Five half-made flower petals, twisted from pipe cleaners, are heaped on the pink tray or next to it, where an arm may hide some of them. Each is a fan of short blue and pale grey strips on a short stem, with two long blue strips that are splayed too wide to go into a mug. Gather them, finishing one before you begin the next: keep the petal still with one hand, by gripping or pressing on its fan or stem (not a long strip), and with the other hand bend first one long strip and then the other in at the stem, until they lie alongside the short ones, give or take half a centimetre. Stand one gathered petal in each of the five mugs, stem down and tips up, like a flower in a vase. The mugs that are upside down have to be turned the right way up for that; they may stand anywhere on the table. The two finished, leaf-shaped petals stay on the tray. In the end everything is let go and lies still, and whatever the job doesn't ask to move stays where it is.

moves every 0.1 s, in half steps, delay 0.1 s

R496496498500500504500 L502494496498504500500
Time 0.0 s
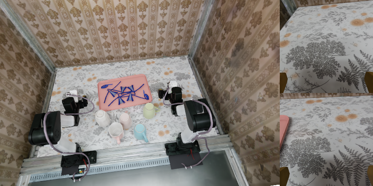C558 R545724403483543589599504516093 L386725384472541586596511526093

R493492495497498506500 L507488493498508502500
R485482488496496514500 L516470484494518501500
R478470485495496522500 L521452476494528503500
R468450480496494532500 L528438465489540505500
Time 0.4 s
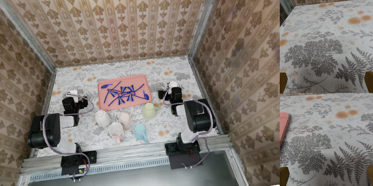C558 R544724402482545588598507516093 L387723383475543587597511522093

R458446477494492538500 L537442458483548506500
R451444472489488543500 L546454455477554507500
R445444469487488545500 L551458458477558507500
R443438471486488547500 L553470458477560507500
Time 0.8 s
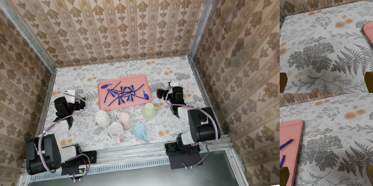C558 R540718398474544586596523518093 L390713377491546588599514503093

R441432473488488549500 L556482454475562505500
R443432473488488549500 L556492450477562505500
R445432471486488549500 L556494450479562504500
R445428469488486549500 L556494448483564504500
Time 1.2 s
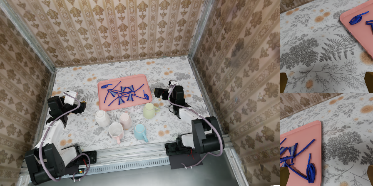C558 R533712393461543581588544519093 L396711371512557582596514476093

R443424469488486551500 L556490450485564504500
R443422469488486551500 L556486450487564505500
R443422469488486551500 L556488448488564503500
R443418467490486549500 L555494446486562500500
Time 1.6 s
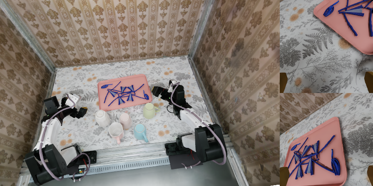C558 R527705389448539576575564518093 L402711365531564570585514450093

R445416467490488549500 L555496442484560500500
R445414467492488549500 L555490440484560498500
R447412470492488551500 L553484440484560498500
R449412468492488551500 L556478438484560496500
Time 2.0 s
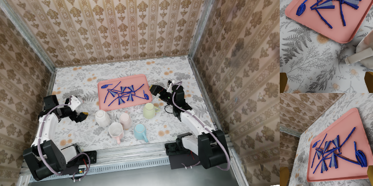C558 R520698384438532571558580515093 L408712359546571554569510428093

R449406470494488552500 L556474436482560496500
R462414479501492540500 L546476447487546494500
R466416482504492537500 L548478449487542492500
R470418482506494535500 L548480451487538492500
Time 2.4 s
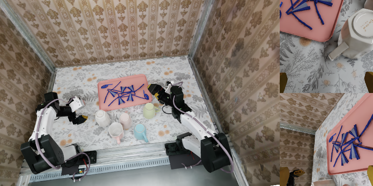C558 R514693380430526567541591509093 L412710354555575537550507413093

R470418482508492533500 L546480455487536492500
R474420483508492531500 L541482462489530493500
R478426485509494527500 L536486468489524493500
R480432486509494525500 L534488472489520493500
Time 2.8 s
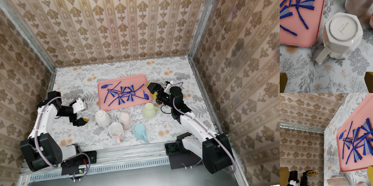C558 R510688378427519565530595506093 L417710350559576526536503407093

R482434486511494523500 L529488475491518493500
R487440490512496520500 L520488480493512495500
R487442488512496518500 L520490484493510495500
R487444488512496516500 L522494486493508495500
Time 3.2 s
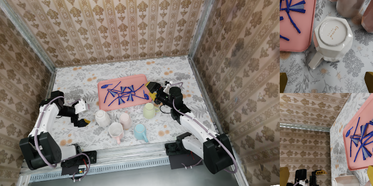C558 R508685377425515564523597504093 L420710348561576520530501405093

R489446489512496516500 L520496486493508495500
R493448491513498514500 L516496488493504495500
R495452493515498512500 L511496489493502495500
R497454494515498510500 L509496489493502495500
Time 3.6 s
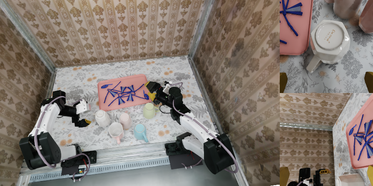C558 R507684376424513563520598503093 L422710348562576518527501404093

R497456494515498508500 L509496489493502495500
R497458494513498508500 L507496489493502495500
R496464496511500507500 L507494489493502495500
R498474498507500505500 L507494489495502495500
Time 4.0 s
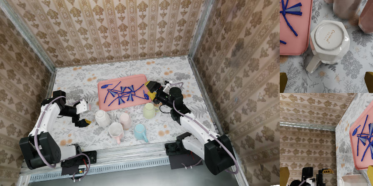C558 R507681375423510563518598507093 L422710348562576518527501404093

R500484500 L507492489495502495500
R500490502 L507492493
R500492502 L506492497
R500492502 L504492500
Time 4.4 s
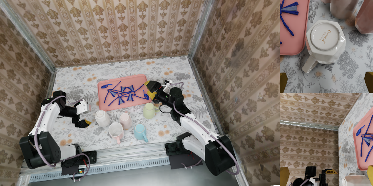C558 R506679375423507563516598509093 L423710346563576515527497404093

R500492502 L502494502
R500494502 L502496502
hold
hold
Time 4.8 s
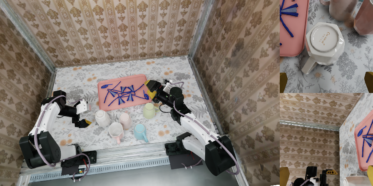C558 R506678375423506563516598510093 L423710346564576515526497404093

R500504500
R500504500
R500504500
R500504500
R500504500
R500504500
R500504500
R500504500
R500504500
R500504500
L506508503
R498504500 L513514506500504500500
R498502500500502500500 L527530513500508500500
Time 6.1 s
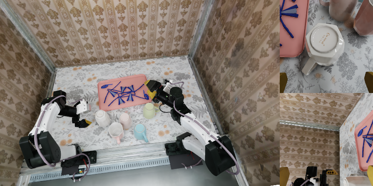C558 R506678375422506563516598510093 L423710346564575515525497403093

R498502500 L538546519500512500500
R498502502 L544560519498508500500
R500502502502502502500 L544566517498504500500
R498502502 L540562517
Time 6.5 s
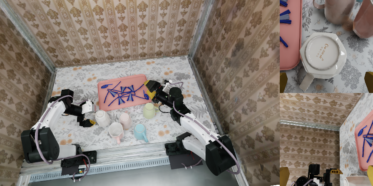C558 R505678375423506563516598510093 L430715348565575508517497401093

L538558519
R498500502502502504500 L532552518502492500500
R498500502 L526548517502492502500
R498500502 L516538516502492502500
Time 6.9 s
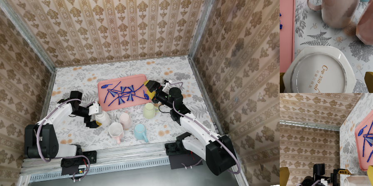C558 R505678375423506563515598510093 L437722349566575507514496401093

R498500502504504504500 L509530513502492502500
R498500504504504504500 L501524508502492504500
R498500504504504504500 L500522504500494504500
R498504504504504504500 L498522500500496504500
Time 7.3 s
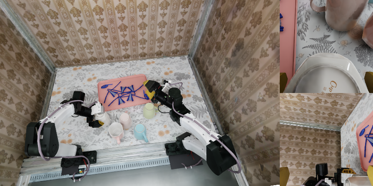C558 R504677374423505564514598510093 L439724351566574509516497401093

R496506504504504504500 L496522498498496504500
R494508503504504504500 L496520496498496504500
R494510503502506504500 L496520496498496504500
R494512503502506504500 L496518498498496504460
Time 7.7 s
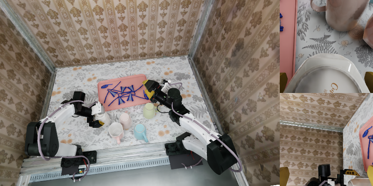C558 R503675374423502564513599512093 L439725351566574509516497401093

R496514504502506504500 L496512500500496504460
R496516504502506504500 L496506502500498504460
R496518504502506504500 L496506500500498504460
R496518504502506504500 L496506500500498504460
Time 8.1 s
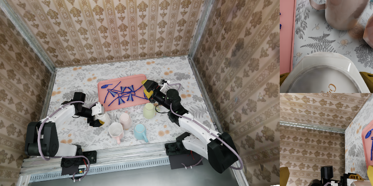C558 R502675374424500565511599513093 L439726351566574509517496402077

R498516504502508504500 L496506500
R498516504501508506500 L496496500
R496514504501506506500 L494486499
R498516504500506504500 L492460499
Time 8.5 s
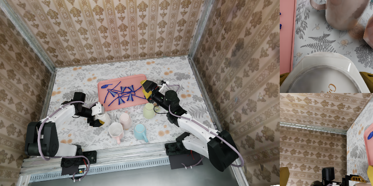C558 R500674374426497567509599514093 L439726351566574509518496402077

R498514504502506504500 L492436501
R496514502502506504500 L497408506496496498490
R496516502502506504500 L506382515493492487490
R500518502500506504500 L511398513498494486490
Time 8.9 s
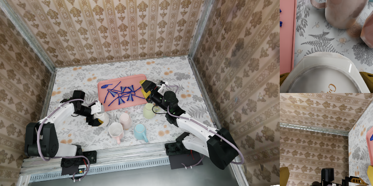C558 R499674374427495568507599515093 L438721351563577507519493402077

R500518504500506504500 L523404513489490477490
R500518504500506504500 L533406512480484467490
R496518502500506504500 L544394523473480459490
R496518500502506504500 L550390534469476452490
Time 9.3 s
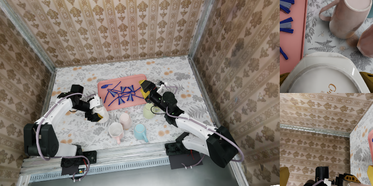C558 R498673374428494569506599515093 L439712354566575507525487404077

R496516502502506504500 L552396534466476450490
R498516502502506504500 L553400530464476447490
R498516502502506504500 L555404531464476447490
R498514502502506504500 L557406533466476448490
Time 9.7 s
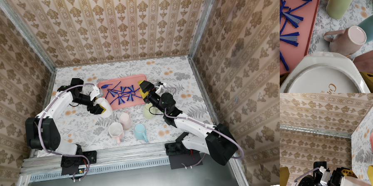C558 R496673374429492570504599516093 L444704360576564506535466412077

R498516502502506504500 L558410537468476446490
R498518502502506504500 L557410545470476446490
R498516502502506504500 L555408551474476445490
R498518500502506504500 L554408553476476445490
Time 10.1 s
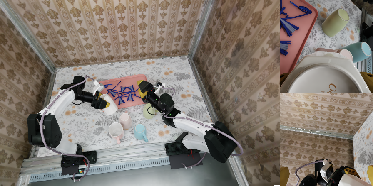C558 R495673374431489571503598517093 L450700364585552506540443429077

R500516500500504504500 L552408552476478445490
R502516500 L551414546476480447490
R502518500500504504500 L549414544476480447490
R500518500 L549412544478482447490
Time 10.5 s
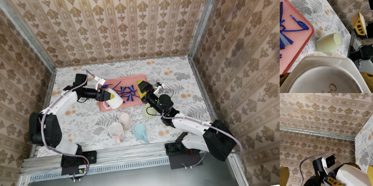C558 R494672374432488572501598518093 L457696371591538514540424448077

R500520500 L547404546482482448490
R502520500 L545392548486482448490
R502520500500504502500 L545388548488482450490
R500522500 L543390547489480452490
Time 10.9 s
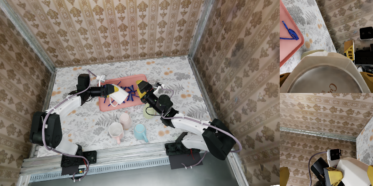C558 R494672374433486573500598519093 L464692376595524522530409471077

R500522500 L537396549491480457490
R502516500 L529404546494478461490
R502508498 L521408543500480466490
R500510498 L510418531507484475490
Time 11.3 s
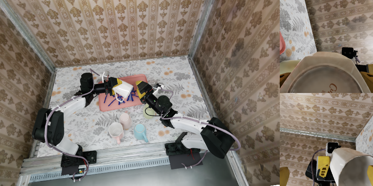C558 R493673374433486573500598519093 L471685381595512529516402489077

R500510498 L509422527511486477490
R498508500 L507424525514486482490
L509426525516488482490
R498502500500500502500 L507428523516488482490
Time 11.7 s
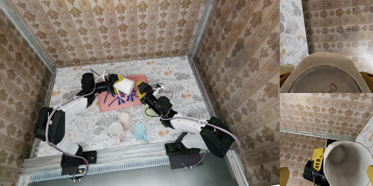C558 R493674374434486574500598519093 L473683383594508534509400498077

L505426523520488484490
R498500500 L505422523520488484490
R498498500502502502500 L505420523522488482490
L504420521524490485490
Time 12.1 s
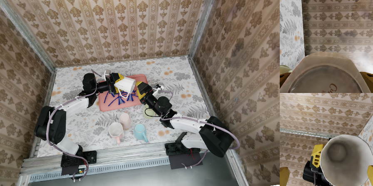C558 R493674374434486574499598518093 L475682385593507537505400505077

L502422518528492487490
L498422516529494489490
L498422514531494490490
L498422514533496490490
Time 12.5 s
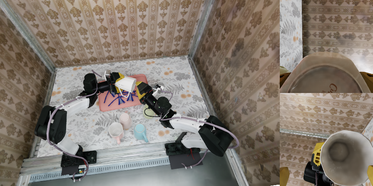C558 R493674374435484574498598519093 L476682385592506538504400508077

L498422514533496490490
L499426510531496492490
L499434510527498493490
L500450504521498494490
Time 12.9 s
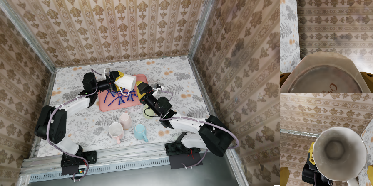C558 R493674374435484574498598519093 L476678387592502540501400502077

L498468500515498496490
L498484498508498499490
L498492498
L498496498
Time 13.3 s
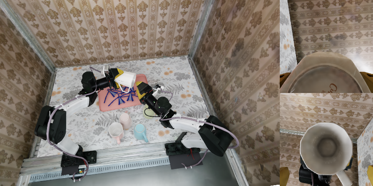C558 R493674374435484574498598519093 L476673388591497540499400495077

L498496496
L498496496
L498498496
L498498496
L498498496
hold
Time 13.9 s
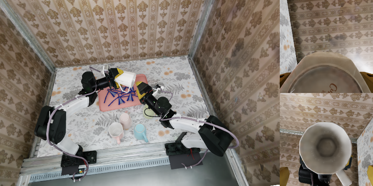C558 R493674374435485574498598519093 L476673388591497541499400494077

hold
L500508500
L500508500
L500508500
L500508500
L500508500
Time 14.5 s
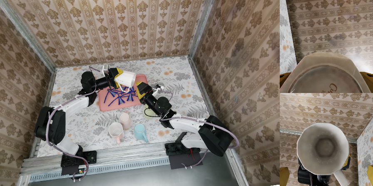C558 R493674374435485574498598519093 L476672387591497541499400493077

L500506500
L500506500
L500504500
R494500503500500502500 L500504500
R487498507501498506500
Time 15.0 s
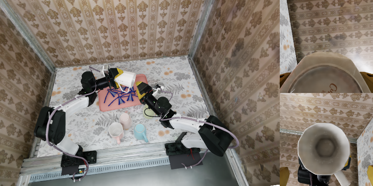C558 R493674374435485574499598519093 L476672387591497541500400494077

R478492518503498510500
R471480525506498515500
R464464532506498517500
R464442534510500519500
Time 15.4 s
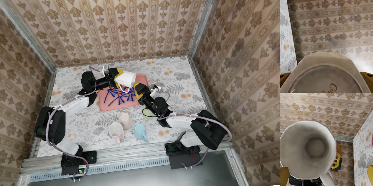C558 R489680376434488574501599517093 L476673387591497541500400494077

R472434529510498519500
R477442524508498517500
R473444521508496515500 L504504496
R471442521508494515500 L507504493
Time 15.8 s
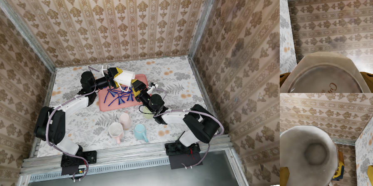C558 R486679381437486576499598518093 L474672389590497544500400494077

R472442517509492513500 L512504487500508500490
R472440515509492513500 L516504484500512500490
R470442513509490511500 L518506480502514502490
R468444512509490511500 L521508478502514502490
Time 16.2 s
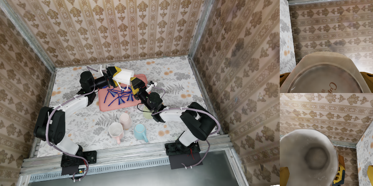C558 R485678384439485577498598517093 L473672391588496547499400494077

R469446508509488509500 L523510476500516502490
R469448504509488509500 L525510475500516502490
R470450500509486509500 L527512473500518504490
R470452499509486509500 L527512473500518504490
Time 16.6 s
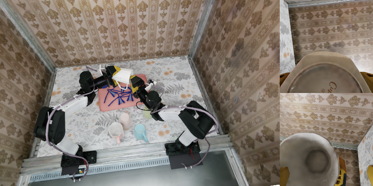C558 R484677386440484578497598518093 L472671392587495549498400493077

R472452497509486509500 L528514471500518504490
R472452495509486507500 L530512471500520504490
R472452495509486507500 L530512469500520504490
R472452495509486507500 L530512469500520504490
R472452495509486507500 L530514471500520504490
R472452495509486507500 L530512471500520504490
R477454491509486507500 L530512471500520504490
R479458488509486507500 L530512471500520504490
R482460484509486507500 L530512471500520504490
R486464480509486507500 L530512469500520504490
R482462484509486507500 L528512471500520504490
R477460489509486507500 L528512471500518504490
R475460491509486507500 L528512471500518504490
R473460493509486507500 L528512471500518504490
R470458497509486507500 L527512473500518504490
R470458497509486507500 L527512473500518504490
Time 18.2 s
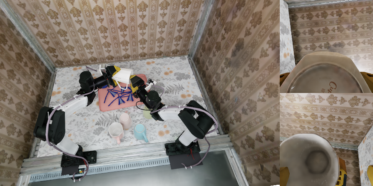C558 R484677387440484578497598518093 L472671392587495549498400493077

R470460497509486507500 L528512471500518504490
R470460495509486507500 L528512471500518504490
R470458495507486507500 L527514473500518504490
R472460495507486507500 L527514473500518504490
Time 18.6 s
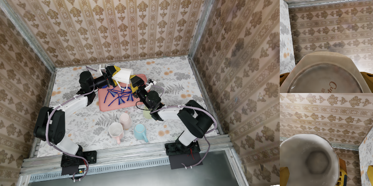C558 R484677387440483578496598518093 L472671392587495549498400493077

R470460495507484505500 L528512471500518504490
R470460495507484505500 L528512471500518504490
R472460495507486505500 L528512471500518504490
R475464491507486505500 L528512471500518504490
R479466488507484505500 L527514473500518504490
R488478479507484505500 L527512473500518504490
R498486468507484505500 L527512473500518504490
R507496457507486505500 L527512473500518504490
R516500451505486505500 L521512478500516504490
R520488448507488505500 L509508489498508502490
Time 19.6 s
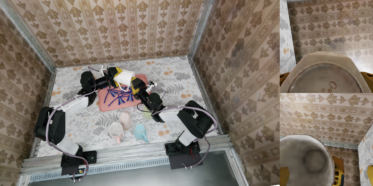C558 R486680384439483577496598518093 L475672388590496542499400493077

R520474450509490507500 L493506505
R519466460509492509500 L484504518498492498490
R518464468507494507500 L486502518498490498490
R515468474505494507500 L486502516498492498490
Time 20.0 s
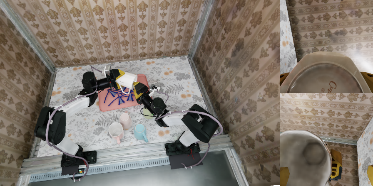C558 R489680378437482576495598519093 L478673385593497537500400493077

R513474475505494505500 L488502517498492498490
R509486479 L488502515498492498490
R504492482 L493502511498494498490
R504488480 L497502508
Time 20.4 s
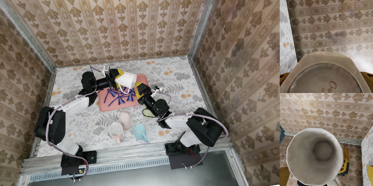C558 R492677375437478575492597521093 L476673386592497538500400494077

R506486481 L499500506
R504494484 L500500504
R501500490496496496500
R497508494497496494500
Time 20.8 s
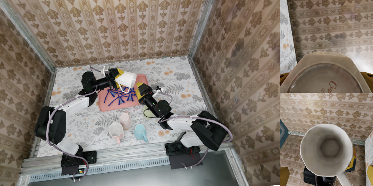C558 R493674373437476574490597523093 L476673387592497540499400494077

R496508496496496496500
R496504496
R498502496
R499502494
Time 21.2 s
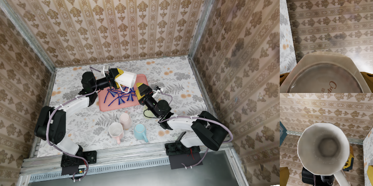C558 R493675373437478574492597522093 L476673387591497540499400494077

R498500496
hold
hold
hold
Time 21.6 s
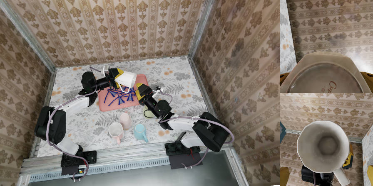C558 R493675372435479573492597521093 L476673387591497540499400494077

hold
hold
R499494506498504500500
R499492510496508498500
R490480515496510500500
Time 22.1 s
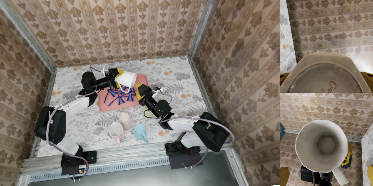C558 R492676372435480573493598520093 L476673387591497540499400494077

R484464518500510502500
R479452526504508504500
R478458532505508505500
R476474535504506502500
